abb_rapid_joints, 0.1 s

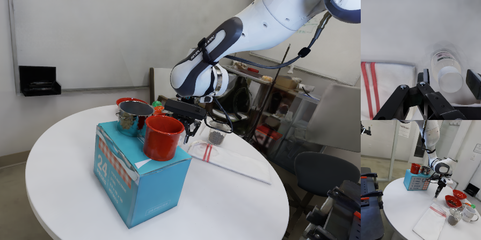R joints 5 64 -13 -81 19 143 44, 691 -75 57, -1 0 -100, 86 51 -1, 53. Camera 247 500 464, 57 -72 -41, -69 -68 23
MoveAbsJ [4.9,64.3,-13.3,-81.3,19.0,143.0,43.7], vmax, fine, tool0;
g_MoveTo 53.4;

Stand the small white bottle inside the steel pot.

MoveAbsJ [5.0,63.9,-13.3,-81.6,19.1,143.1,43.7], vmax, fine, tool0;
g_MoveTo 54.0;
